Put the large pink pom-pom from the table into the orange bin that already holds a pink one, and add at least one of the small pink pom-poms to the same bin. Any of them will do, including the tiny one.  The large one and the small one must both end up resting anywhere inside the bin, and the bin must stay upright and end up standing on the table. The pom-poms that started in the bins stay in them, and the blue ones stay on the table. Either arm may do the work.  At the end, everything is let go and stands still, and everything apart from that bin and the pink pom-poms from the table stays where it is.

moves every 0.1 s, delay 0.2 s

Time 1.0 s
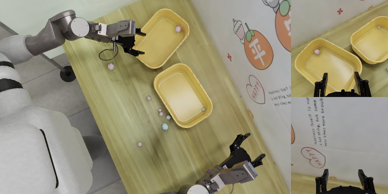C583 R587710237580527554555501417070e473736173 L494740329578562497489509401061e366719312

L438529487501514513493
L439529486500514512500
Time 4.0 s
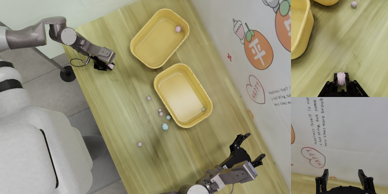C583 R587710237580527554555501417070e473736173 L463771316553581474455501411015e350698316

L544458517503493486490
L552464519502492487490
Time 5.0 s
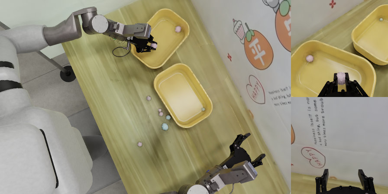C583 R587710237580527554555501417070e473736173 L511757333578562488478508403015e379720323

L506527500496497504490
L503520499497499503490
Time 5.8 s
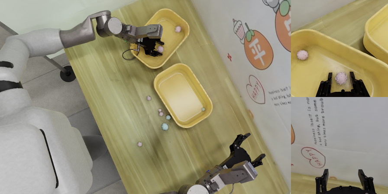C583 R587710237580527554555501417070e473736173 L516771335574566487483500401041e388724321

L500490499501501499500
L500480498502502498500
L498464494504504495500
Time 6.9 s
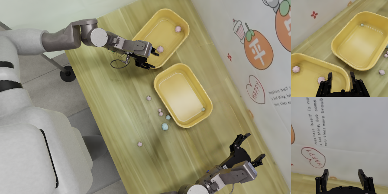C583 R587710237580527554555501417070e473736173 L507748312575564482467512406041e378719323

L481523448498508509500
L485524459497507509500
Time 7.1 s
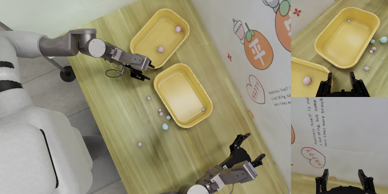C583 R587710237580527554555501417070e473736173 L503751302570568478461510408041e377719322

L489522468497506508500
L494519483498503506500
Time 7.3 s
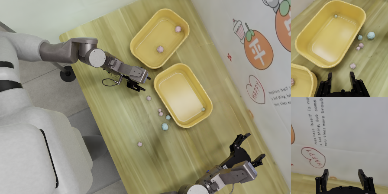C583 R587710237580527554555501417070e473736173 L499756292564572473456506410041e378720322

L496516490498502504500
L498509496e503498505
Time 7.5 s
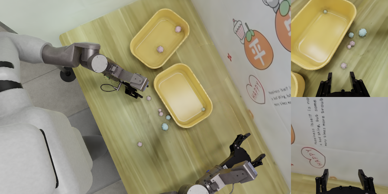C583 R587710237580527554555501417070e473736173 L497760287559575470453502412041e379721322

L500503498e503497506
hold
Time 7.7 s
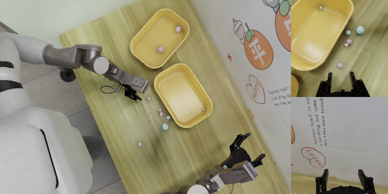C583 R587710237580527554555501417070e473736173 L496763285557576468452499412041e380721322

hold
hold
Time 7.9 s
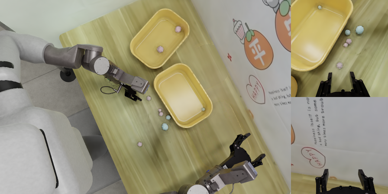C583 R587710237580527554555501417070e473736173 L496764285556576468452499412041e380720323

hold
L505508498
L510515496
L513520494
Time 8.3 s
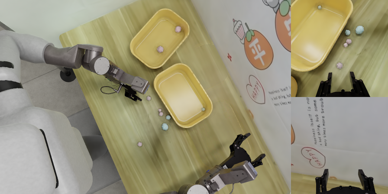C583 R587710237580527554555501417070e473736173 L497764285556576468452499412041e381721323

L515520493
L512516494
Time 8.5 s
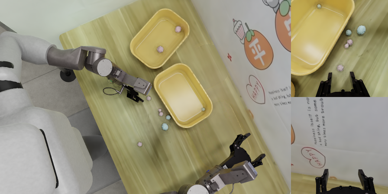C583 R587710237580527554555501417070e473736173 L499768284556576468452499412041e382722322

L509512495
L505507497501500500460
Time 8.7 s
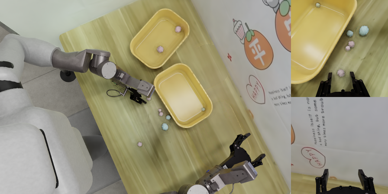C583 R587710237580527554555501417070e473736173 L501771283556576468452499412041e385724321

L502503499501500500460
L500500500500500500472
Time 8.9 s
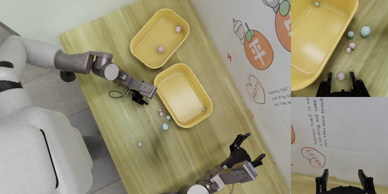C583 R587710237580527554555501417070e473736173 L503774282556576468452499412034e386725320

L500500500500500500492
L500500500500500500492
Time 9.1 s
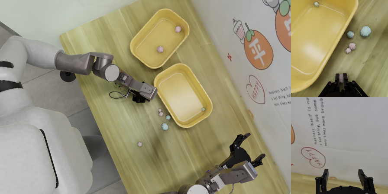C583 R587710237580527554555501417070e473736173 L503774282556576469452500413009e387725320

L500500500500500500492
L495492505501498499492
L490483510502496497492
L488470522503493494492
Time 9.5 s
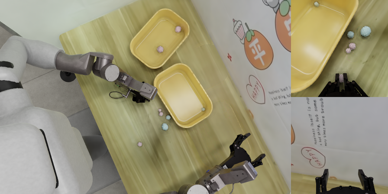C583 R587710237580527554555501417070e473736173 L503773282557576469452500412009e386725320

L489462532503490492492
L498461544503488492492
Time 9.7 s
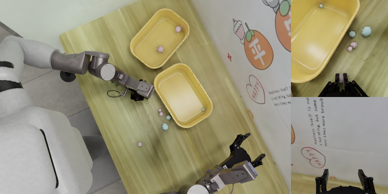C583 R587710237580527554555501417070e473736173 L501769285560575473455503411009e382724319

L506464550503487492492
L515471556502485493492
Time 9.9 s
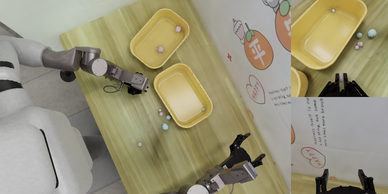C583 R587710237580527554555501417070e473736173 L500761292566572479462507408009e377722319

L521477557499485495492
L527485559498485496492e523509503
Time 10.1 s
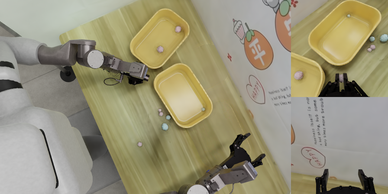C583 R587710237580527554555501417070e473736173 L502754303572568487472511405009e375721318

L531490560498485496492e529509505
L531503557498485498492
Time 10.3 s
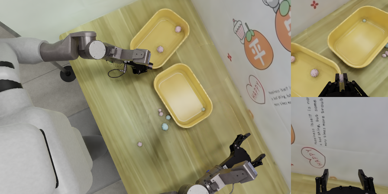C583 R587710237580527554555501417070e473736173 L506751314575566493482510402009e378723317

L532512554497486498492
L528527543496487501492
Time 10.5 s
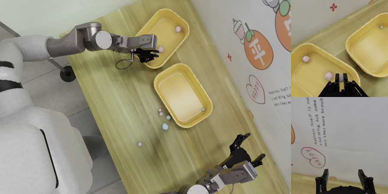C583 R587710237580527554555501417070e473736173 L513750326576564501493509401009e384725318

L524537535495488505492
L516538519494491506492
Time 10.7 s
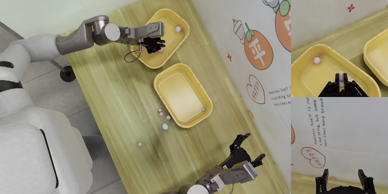C583 R587710237580527554555501417070e473736173 L519754336576564507503507400009e391728317

L509534511495493505492
L503527503497496504492
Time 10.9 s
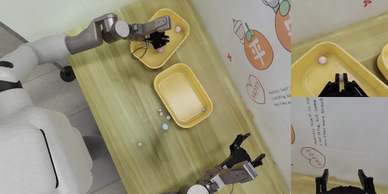C583 R587710237580527554555501417070e473736173 L523761343573567511511503401009e397730316

L501519501498497503492
L502508500499498502534
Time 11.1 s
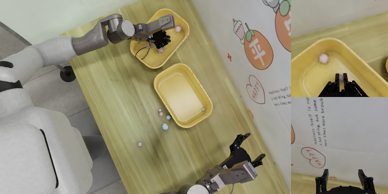C583 R587710237580527554555501417070e473736173 L524768344570570512515501401009e401731314

L501502500500500501534e501497506
L501499500500500500526e498496507
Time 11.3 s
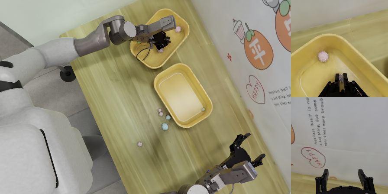C583 R587710237580527554555501417070e473736173 L524771345569572512517500401012e402731314

L500500501500500500507
hold
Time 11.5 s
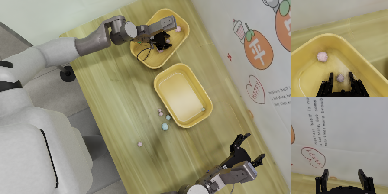C583 R587710237580527554555501417070e473736173 L525771344568572512517500402038e402731314

hold
hold
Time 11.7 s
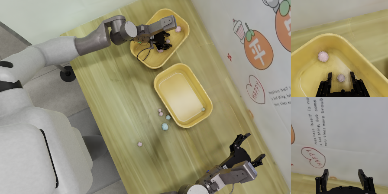C583 R587710237580527554555501417070e473736173 L524771345568572512517500402041e402731315

hold
L499490499501500498500
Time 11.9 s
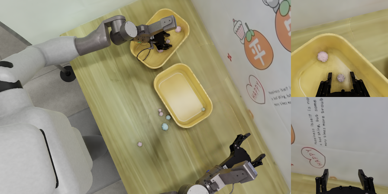C583 R587710237580527554555501417070e473736173 L525771344568572512517500402041e402730315

L499481499501500497500
L494468497501500495507
L490459496501500493507
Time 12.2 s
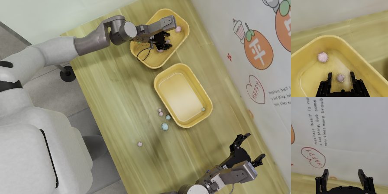C583 R587710237580527554555501417070e473736173 L525769344570571512517500401041e401730315

L484455493502500491522
L480455491502500491518
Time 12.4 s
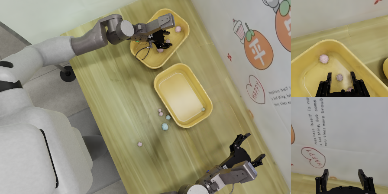C583 R587710237580527554555501417070e473736173 L524762343572568512517500401045e399730315

L479463490501500493516e473496497
L480470491501499495507e476495499
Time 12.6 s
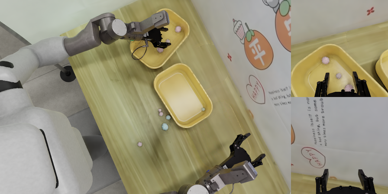C583 R587710237580527554555501417070e473736173 L520752342577563513517500401059e394730314

L485480493
L489486494500500498500
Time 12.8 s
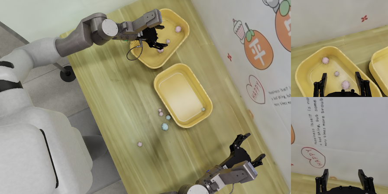C583 R587710237580527554555501417070e473736173 L517745340580559514517500401067e389730313

L494493498
L497498500
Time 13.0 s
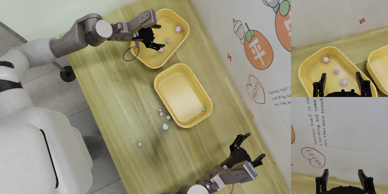C583 R587710237580527554555501417070e473736173 L514742338581558514517500402069e387729313

hold
hold
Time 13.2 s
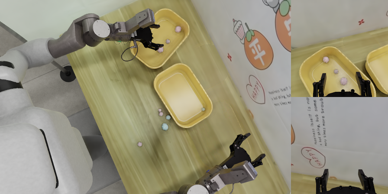C583 R587710237580527554555501417070e473736173 L513741338581557514518500402069e386729312

hold
hold
